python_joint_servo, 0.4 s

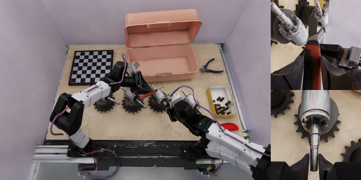R joints 48 47 25 -17 14 9, 199 -141 96, 68 39 -62, 51 -86 2, 16. L joints -31 95 62 -2 44 -58, 280 -29 174, 12 -90 -43, -1 -43 90, 31. Camera -145 12 977, 47 3 -88, 2 -100 -3
right.servo_j([0.837, 0.819, 0.438, -0.295, 0.245, 0.155])
right.gripper.move(0.016)
left.servo_j([-0.543, 1.666, 1.075, -0.043, 0.770, -1.013])
left.gripper.move(0.031)

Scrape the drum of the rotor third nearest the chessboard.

right.gripper.move(0.000)
left.servo_j([-0.537, 1.696, 1.069, 0.000, 0.787, -1.019])
left.gripper.move(0.000)
